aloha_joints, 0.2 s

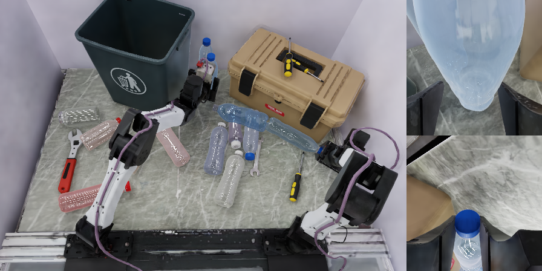R joints -35 89 40 -11 -6 91, 314 -456 34, 47 -19 -86, -70 51 -50, 29. L joints -33 143 104 25 -10 -1, 594 -40 81, 90 -38 -23, -39 -92 -2, 68. Camera -175 14 957, 52 -3 -85, -2 -100 3
[-0.568, 2.504, 1.817, 0.444, -0.168, -0.015, 0.77, -0.605, 1.560, 0.698, -0.185, -0.102, 1.587, 0.32]

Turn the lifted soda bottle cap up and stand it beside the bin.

[-0.581, 2.318, 1.630, 0.497, -0.181, -0.020, 0.77, -0.714, 1.350, 0.636, -0.344, -0.199, 1.450, 0.00]
